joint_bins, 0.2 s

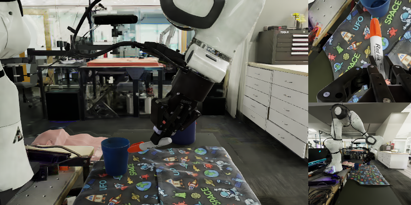R joints -2 5 -3 -135 4 113 44, 369 -18 136, -47 10 -88, 71 64 -30, 20. Camera 363 -539 325, -1 98 -21, 100 1 0

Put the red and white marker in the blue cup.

133 109 130 117 122 132 163 0
